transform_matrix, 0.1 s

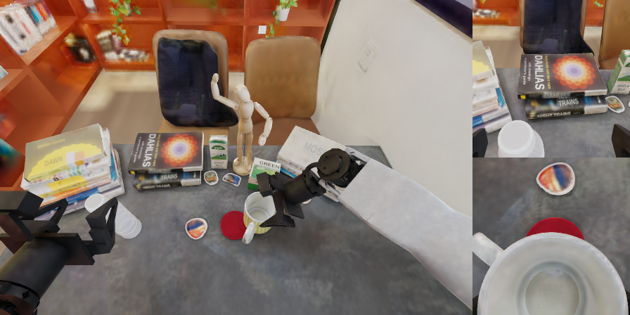R 495 -100 105, -7 68 -73, 100 9 -1, 79. L 446 227 259, 93 -4 -36, -4 -100 2, 89. Camera 286 -26 606, 60 -3 -80, -3 -100 1
right matrix: -0.056 0.996 -0.071 0.495 0.731 0.089 0.677 -0.100 0.680 -0.014 -0.733 0.105; gripper: 0.079
left matrix: 0.362 -0.037 0.932 0.446 0.003 -0.999 -0.041 0.227 0.932 0.017 -0.361 0.259; gripper: 0.089

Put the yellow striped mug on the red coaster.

right matrix: -0.060 0.996 -0.070 0.496 0.727 0.092 0.681 -0.099 0.684 -0.009 -0.729 0.108; gripper: 0.038
left matrix: 0.362 -0.037 0.932 0.447 0.003 -0.999 -0.041 0.229 0.932 0.017 -0.361 0.261
